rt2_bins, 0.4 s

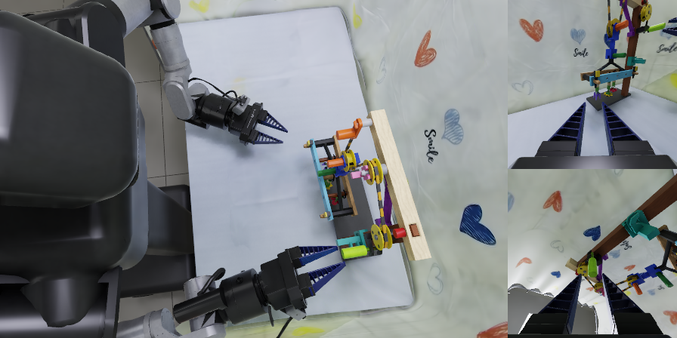R 411 -184 330, 97 20 15, -3 70 -71, 41. L 368 147 149, 87 -49 7, -49 -87 0, 33. Camera 254 -169 970, 3 27 -96, 99 -12 0

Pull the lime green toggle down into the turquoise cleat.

0 135 129 128 128 128 126 155 128 128 128 128 128 128 172
